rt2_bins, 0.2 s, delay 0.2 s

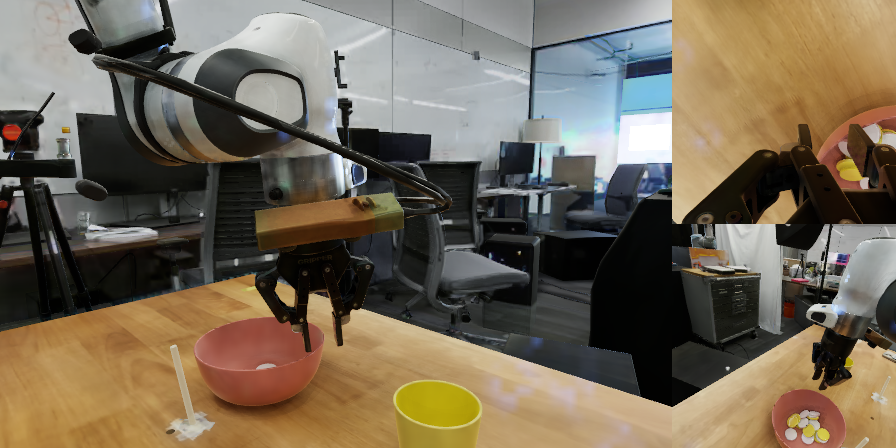R 562 27 92, 13 3 -99, -87 49 -10, 35. Camera 270 -352 296, 63 76 -14, 77 -64 -2

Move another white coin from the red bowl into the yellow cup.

0 129 148 123 130 124 114 143
